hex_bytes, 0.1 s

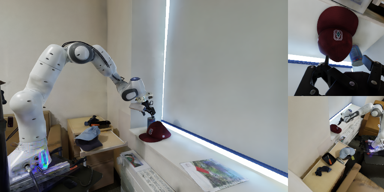R 47 309 1159, 31 86 40, -75 -4 66, 88. Camera 539, 0 12 99, 100 -3 0

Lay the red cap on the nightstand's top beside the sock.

7E47FA8848097A47F6000
